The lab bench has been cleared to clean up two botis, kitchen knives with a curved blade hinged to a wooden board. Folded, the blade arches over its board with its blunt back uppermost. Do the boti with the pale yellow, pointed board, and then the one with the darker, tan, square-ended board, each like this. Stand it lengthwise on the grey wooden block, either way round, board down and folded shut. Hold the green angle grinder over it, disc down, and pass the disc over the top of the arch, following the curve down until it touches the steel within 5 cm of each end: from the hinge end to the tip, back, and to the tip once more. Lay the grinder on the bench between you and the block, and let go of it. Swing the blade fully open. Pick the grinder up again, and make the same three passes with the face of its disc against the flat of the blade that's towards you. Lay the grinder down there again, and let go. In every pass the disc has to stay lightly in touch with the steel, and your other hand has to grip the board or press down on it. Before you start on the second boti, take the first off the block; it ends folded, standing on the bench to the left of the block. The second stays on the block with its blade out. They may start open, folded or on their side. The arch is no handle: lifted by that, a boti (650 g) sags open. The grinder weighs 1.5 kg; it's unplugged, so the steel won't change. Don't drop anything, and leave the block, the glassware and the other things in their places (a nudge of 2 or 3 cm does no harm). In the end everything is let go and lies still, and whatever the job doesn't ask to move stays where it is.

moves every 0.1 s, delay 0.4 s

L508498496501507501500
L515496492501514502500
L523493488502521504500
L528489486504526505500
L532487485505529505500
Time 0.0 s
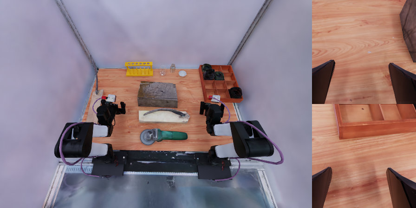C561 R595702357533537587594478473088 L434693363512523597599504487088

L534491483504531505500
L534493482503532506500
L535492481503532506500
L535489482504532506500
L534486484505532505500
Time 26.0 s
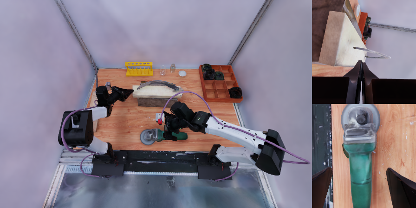C561 R511684308429570501503501600088 L460674375557523579514403518000

R499529503503500503500 L502516501
R502533501 L502519501
R501523501 L501516501
R501516502 L501517500497501501500
R501513502 L501519499496501501500
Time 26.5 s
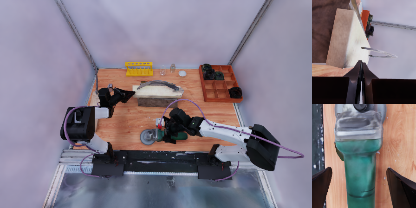C561 R512698307429571501502501600088 L462678375559523578515403518000

R503514500 L501523498494501501500
R505517498 L501525497493501501500
R506515498 L501524497494501501500
R505511498 L501522497494501501500
R506511498 L501525496493501501500
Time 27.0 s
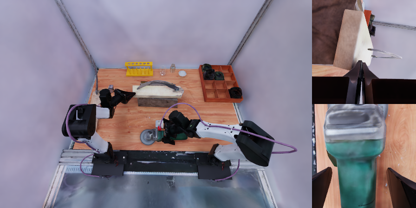C561 R511705308429570502502500600088 L462681375559524577515403519000

R506511497 L501528495491501501500
R507513497 L501530494490500501500
R508514496 L501533494489500501500
R508512497 L500533494489500501500
R508510496 L500533494488500501500
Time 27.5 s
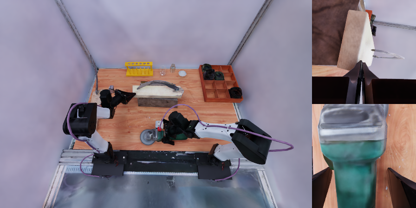C561 R510707308428569502502500600088 L462682375559523577515403518000

R507509497 L500533493488501501500
R508508497 L500533493488501502500
R508509496 L500533493488500502500
R508509496 L500533493488500502500
R507508497 L500533493488500502500
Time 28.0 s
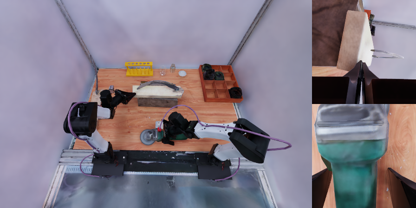C561 R510708308428569502502500600088 L462682375559522578514402517000

R504504499 L500532493488500502500
R503503499 L500532492487500502500
R503503499 L500532492487500502500
R505503499 L500532492487500502500
R507504499 L500532492487500502500
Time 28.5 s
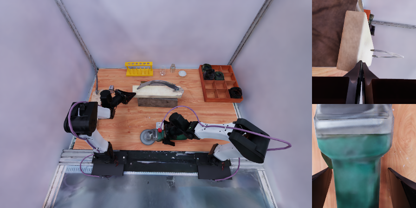C561 R511709308428570502502500600088 L462682375560521578514402516000

R507504498 L500532492487500502500
R507504497 L500532492487500502500
R507504497 L500532492487500502500
R507504497 L500532492487500502500
R507504497 L500532492487500502500
R507504497 L500532492487500502500
R507504497497501498500 L500532492487500502500
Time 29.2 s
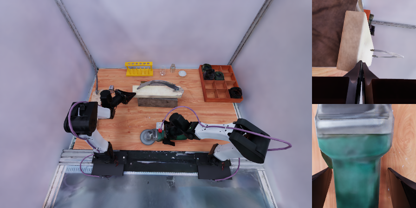C561 R511709308428569502502499600088 L462682375560521578514402516000

R506504497497501498500 L500532492487500502500
R505503496497500498500 L500532492487500502500
R504503496497500498500 L500532492487500502500
R504503496 L500532492487500502500
R504503496498500499460 L500532492487500502500
R504503496498500499460 L500532492487500502500
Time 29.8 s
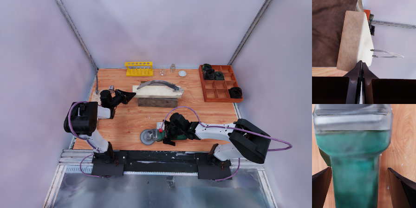C561 R512710308428569503502498600088 L462682375560521578514402516000

R503503494497500498460 L500532492487500502500
R503505497498502497460 L500532492487500502500
R503505497498502497460 L500532492487500502500
R504505498498502497460 L500532492487500502500
R504505498498502497490 L500532492487500502500
R504505498498502497490 L500532492487500502500
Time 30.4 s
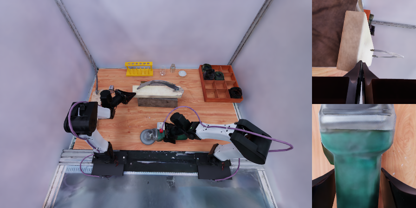C561 R512709308427568502501498600064 L462682375560521578514402516000

R494490503500501503490 L500532492487501502500
R485474508503500508490 L500532492487500502500
R477451512506500513490 L500532492487500502500
R469428514508498518490 L500532492487500502500
R469429515509498519490 L500532492487500502500
R464430517511497521490 L500532492487500502500
R457431521513496524490 L500532492487500502500
R453431524514495526490 L500532492487500502500
R452431524515495526490 L500532492487501502500
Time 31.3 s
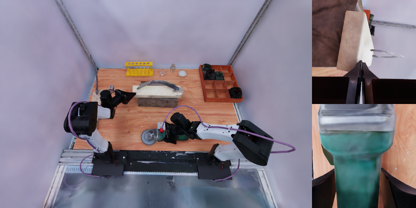C561 R515709307430572501503501600064 L462682375560521578514402516000

R452431525515495527490 L500532492487500502500
R452432525515495527490 L500532492487500502500
R451433526516495527490 L500532492487500502500
R450436526516495527490 L500532492487500502500
R453443524515495526490 L500532492487500502500
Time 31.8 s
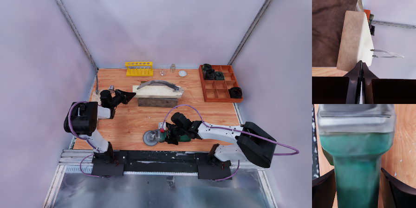C561 R517708305433574500504504600064 L462682375560521578514402516000

R457431520515495526490 L500532492487500502500
R462419518515495526490 L500532492487500502500
R469430516514496521490 L500532492487500502500
R479427512511498515490 L500532492487500502500
R490432509507500508490 L500532492487500502500
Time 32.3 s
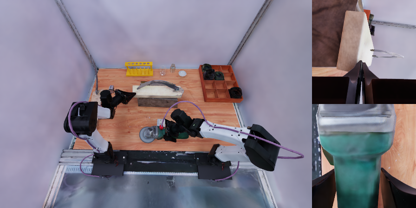C561 R511698308426568502502500600064 L462682375560521578514402516000

R501450505502502499490 L500532492487500502500
R506466503501503496490 L500532492487500502500
R505481504501503495490 L500532492487500502500
R505495505501503495490 L500532492487500502500
R503501508502503495490 L500532492487500502500
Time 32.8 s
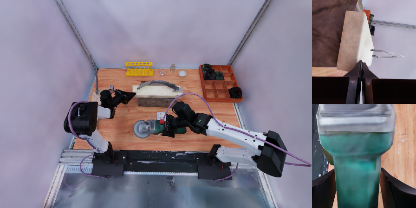C561 R507677309419559502499495600064 L462682375560521578514402516000

R500500511504504497490 L500532492487500502500
R496497515506504498490 L500532492487501502500
R494496517507504499490 L500532492487500502500
R492495518507504500490 L500532492487500502500
R490496518508503502490 L500532492487500502500
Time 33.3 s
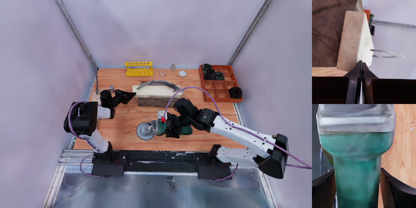C561 R513673305426567497499504600064 L462682375560521578514402516000

R489497518508503502490 L500532492487500502500
R488497519508503503490 L500532492487500502500
R488497519508503503490 L500532492487500502500
R487497519508503503490 L500532492487500502500
R487496518508502503490 L500532492487500502500
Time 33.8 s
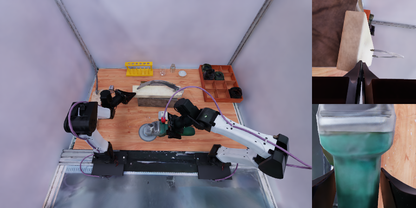C561 R515673304429571496501506600064 L462682375560521578514402516000

R486496516507502504490 L500532492487500502500
R486493514506501505490 L500532492487500502500
R488491511506500506490 L500532492487500502500
R490491507504499506490 L500532492487500502500
R493493505503499504490 L500532492487500502500
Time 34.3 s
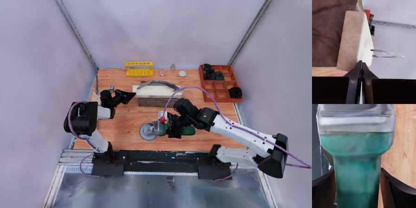C561 R515674305431572499503504600064 L462682375560521578514402516000

R495495503502499503490 L500532492487500502500
R496496502502499503490 L500532492487500502500
R496497502 L500532492487501502500
R496497502 L500532492487500502500
R496485511502505503490 L500532492487500502500
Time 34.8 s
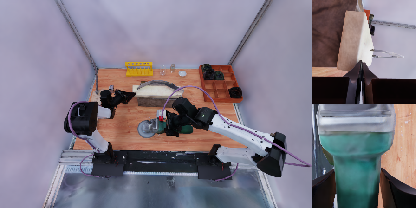C561 R513673308429571502504500600064 L462682375560521578514402516000

R496473519502511503490 L500532492487500502500
R496456532502519504490 L500532492487500502500
R497445541503526504490 L500532492487500502500
R501443547502532503490 L500532492487500502500
R506448550501535501490 L500532492487500502500
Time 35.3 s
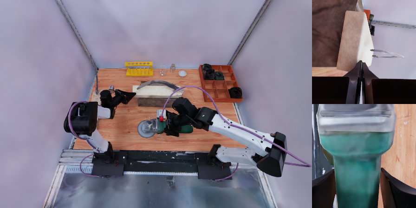C561 R513672308429570503503500600064 L462682375560521578514402516000

R510458548499536500490 L500532492487500502500
R512466547498537499490 L500532492487500502500
R514474545498537498490 L500532492487500502500
R514476545499538499490 L500532492487500502500
R514479546500539499490 L500532492487501502500
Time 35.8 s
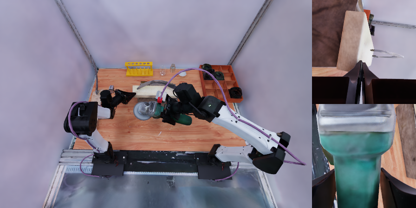C561 R509651321427564523527496596064 L462682375560521578514402516000

R515480547502540500490 L500532492487500502500
R517484547503540500490 L500532492487500502500
R519487547504541500490 L500532492487500502500
R521490546504541500490 L500532492487500502500
R523491547505543499490 L500532492487501502500
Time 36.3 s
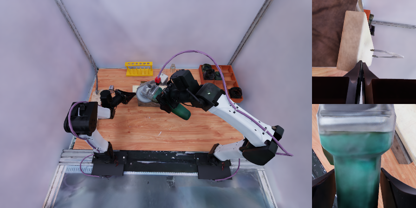C561 R509641332439568542557500582064 L462682375560521578514402516000

R524492547506541499490 L500532492487500502500
R526492547507540498490 L500532492487500502500
R526491538508533498490 L500532492487500502500
R527493535508528497490 L500532492487500502500
R528495532509524496490 L500532492487500502500
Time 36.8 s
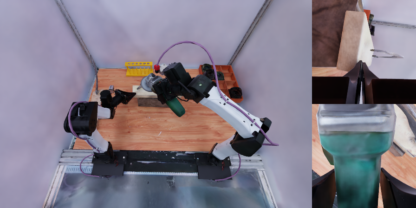C561 R509640343456570556580502560064 L462682375560521578514402516000

R527495531509522496490 L500532492487500502500
R526494529510520496490 L500532492487500502500
R525493529510518496490 L500532492487500502500
R525492528511517496490 L500532492487500502500
R524491528512516496490 L500532492487500502500
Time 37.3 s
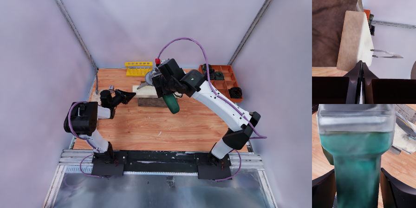C561 R509642351467572561590504543064 L462682375560521578514402516000

R522492529512515497490 L500532492487500502500
R521493529512515497490 L500532492487500502500
R520493528512514496490 L500532492487500502500
R520494525511514496490 L500532492487500502500
R520494523511514496490 L500532492487500502500
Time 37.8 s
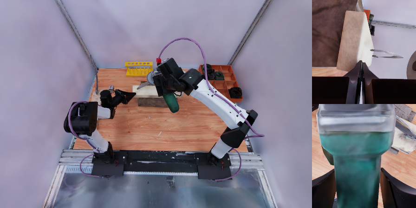C561 R510644353471573561592504539064 L462682375560521578514402516000

R520494521511513496490 L500532492487500502500
R520493521511513496490 L500532492487500502500
R520493521511513496490 L500532492487500502500
R521493520511513495490 L500532492487501502500
R520493519510513495490 L500532492487500502500
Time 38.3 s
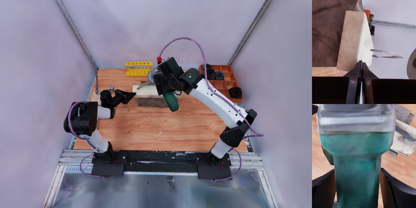C561 R510644355471573562592504538064 L462682375560521578514402516000

R517492517510511496490 L500532492487500502500
R513489514510509498490 L500532492487500502500
R509488512509507499490 L500532492487501502500
R506486510508506501490 L500532492487500502500
R503483509508505502490 L500532492487500502500
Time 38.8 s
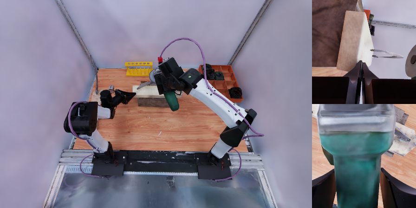C561 R512645357475572565594501535064 L462682375560521578514402516000

R501483508507504503490 L500532492487500502500
R499484507507502503490 L500532492487500502500
R497484505506501504490 L500532492487500502500
R496485504505500504490 L500532492487500502500
R495488505504500504490 L500532492487500502500
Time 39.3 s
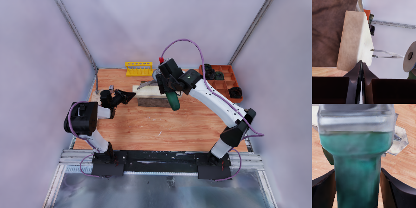C561 R515647359482571568596496529064 L462682375560521578514402516000

R494491505504500504490 L500532492487500502500
R493494506503499503490 L500532492487501502500
R492494506503499503490 L500532492487500502500
R493494506503499503490 L500532492487500502500
R496496506503501503490 L500532492487500502500
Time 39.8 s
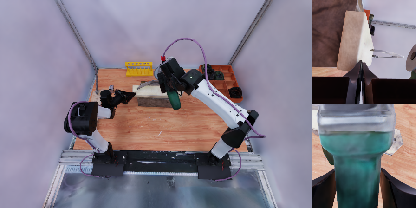C561 R517644359484569570596495527064 L462682375560521578514402516000

R500497505503502503490 L500532492487500502500
R504499505503504503490 L500532492487500502500
R507500504503505503490 L500532492487501502500
R510503504503506502490 L500532492487501502500
R513506504502507502490 L500532492487500502500
R514510504501507501490 L500532492487500502500
R514513504500507500490 L500532492487500502500
R513514504500507500490 L500532492487500502500
R512514504501507500490 L500532492487500502500
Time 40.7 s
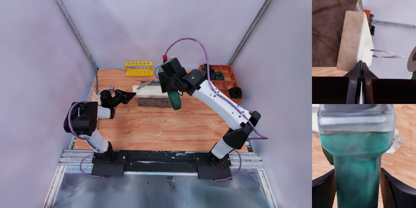C561 R518643359484568572597496525064 L462682375560521578514402516000

R512514504501507500490 L500532492487500502500
R512513504501507500490 L500532492487501502500
R512512504501507500490 L500532492487500502500
R513512504501507500490 L500532492487500502500
R514513504501507500490 L500532492487500502500
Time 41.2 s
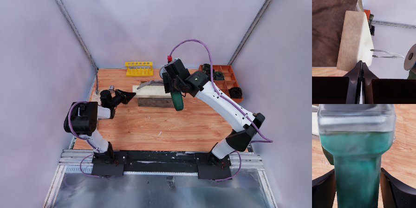C561 R523644359489568573598496518064 L462682375560521578514402516000

R514515503501507499490 L500532492487500502500
R515516503501507499490 L500532492487500502500
R515516503501507498490 L500532492487500502500
R514516503500507498490 L500532492487501502500
R515516503500507498490 L500532492487500502500
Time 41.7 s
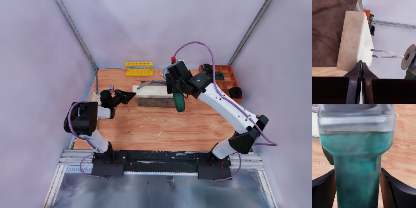C561 R527646358492568573599497513064 L462682375560521578514402516000

R515516503501507498490 L500532492487500502500
R516518502500508498490 L500532492487500502500
R517518502500508497490 L500532492487500502500
R513516503500507498490 L500532492487500502500
R513518503500506497490 L500532492487501502500
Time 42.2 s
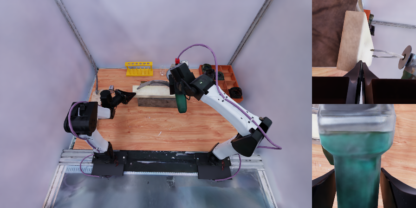C561 R531647357496567574600498508064 L462682375560521578514402516000

R513520503500506497490 L500532492487500502500
R514521503500506497490 L500532492487500502500
R515522503500507497490 L500532492487500502500
R516522503500507497490 L500532492487501502500
R516521503500508497490 L500532492487500502500
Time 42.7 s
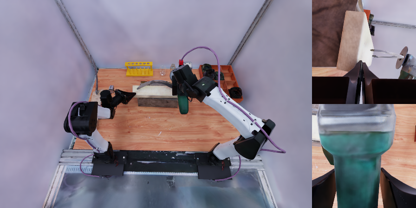C561 R535649356499567574600498503064 L462682375560521578514402516000

R515521503500507497490 L500532492487500502500
R515521504500507497490 L500532492487500502500
R515522503500507497490 L500532492487500502500
R516523503499507496490 L500532492487500502500
R516523502499508496490 L500532492487500502500
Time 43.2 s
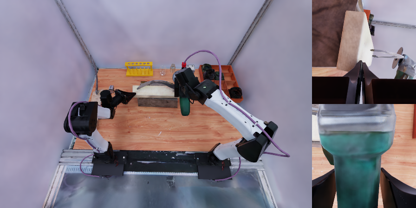C561 R539652356502567574600498499064 L462682375560521578514402516000

R514521503499507496490 L500532492487500502500
R509522502499505496490 L500532492487501502500
R506523501498502496490 L500532492487500502500
R503525500497501496490 L500532492487500502500
R502527499496500496490 L500532492487500502500
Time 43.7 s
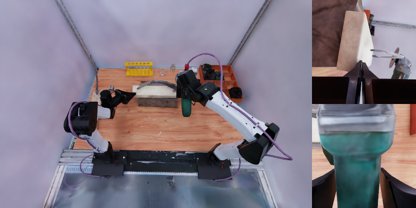C561 R542655355505567574600498495064 L462682375560521578514402516000

R500528498496498496490 L500532492487500502500
R499530497495497496490 L500532492487501502500
R497531496495497496490 L500532492487501502500
R496530495494496497490 L500532492487500502500
R495530495494495497490 L500532492487500502500
